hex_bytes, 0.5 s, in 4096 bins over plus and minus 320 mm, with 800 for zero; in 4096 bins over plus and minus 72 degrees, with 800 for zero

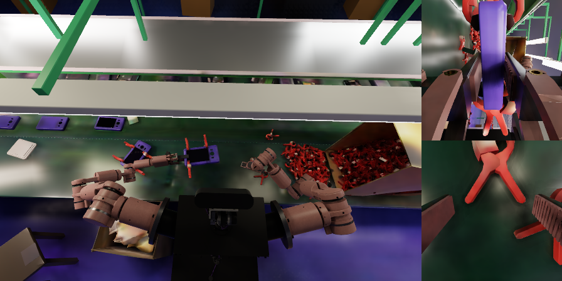R 263 1228 467, 10 95 30, 94 1 -35, 81. L -141 1089 481, 99 0 15, 0 -100 1, 22. Camera 1253, 0 88 48, 100 0 0

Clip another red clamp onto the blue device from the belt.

8018008617F780480740B800800800800800800FFF
